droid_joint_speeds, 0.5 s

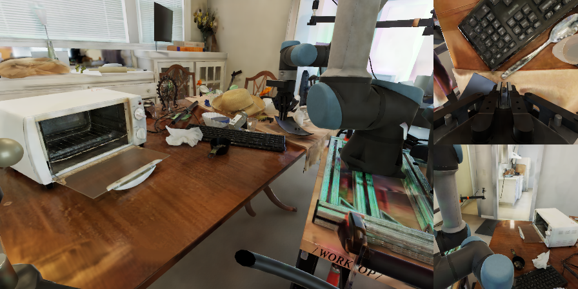R joints -250 -82 134 -137 -92 -122, 251 -317 102, -6 6 -100, 79 -60 -9, 8. Camera 287 674 374, 23 -88 -41, -96 -28 4

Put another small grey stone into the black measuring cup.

[0.65, 0.16, -0.11, -0.12, 0.03, 0.73, 1.00]
